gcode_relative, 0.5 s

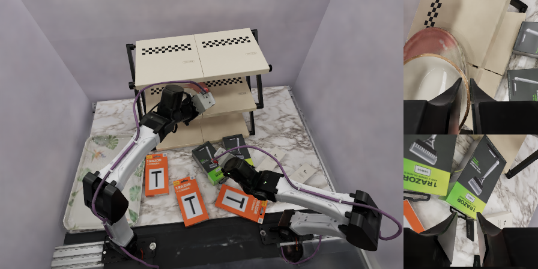R 241 -149 136, 78 13 -61, 53 -64 55, 26. L 427 -2 283, 60 -66 -46, -80 -41 -44, 10. Camera -140 20 962, 55 -4 -83, -10 -99 -2

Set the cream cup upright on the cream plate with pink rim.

T1 G91 G1 X-17.1 Y-19.4 Z-25.8 A-16.8 B-1.5 C11.2 S25.0
T2 G91 G1 X12.0 Y0.3 Z-22.4 A0.1 B-0.1 C-0.1 S0.0
